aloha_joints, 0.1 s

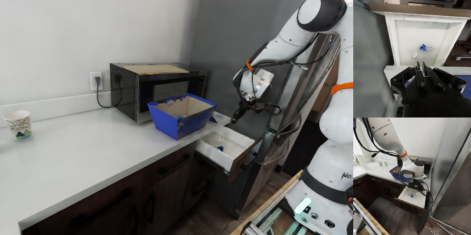R joints -14 20 -12 -131 42 159 -74, 508 -246 60, 25 6 -97, -18 98 2, 13. Camera -27 661 496, 70 -57 -43, -58 -80 13
[-0.239, 0.356, -0.206, -2.288, 0.735, 2.770, -1.291, 0.15]

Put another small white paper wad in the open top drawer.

[-0.377, 0.584, -0.018, -2.199, 0.993, 2.937, -1.540, 0.00]
